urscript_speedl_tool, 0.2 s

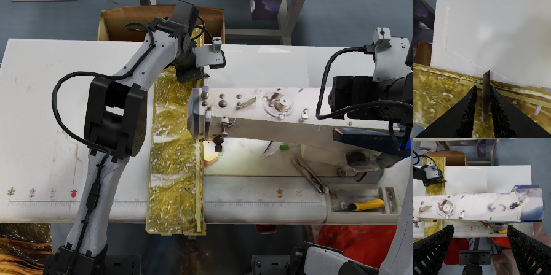R 290 523 298, 1 88 47, 100 -1 -2, 93. L 11 825 544, 34 92 20, 18 15 -97, 24. Camera 845, 4 92 39, 100 -4 0

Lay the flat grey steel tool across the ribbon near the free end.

speedl(in_tool([0.000, 0.000, 0.000, 0.00, 0.00, 0.00]), a=5) # right
rq_move(1) # right
speedl(in_tool([0.019, -0.010, -0.058, 0.01, 0.01, 0.00]), a=5) # left
rq_move(189) # left
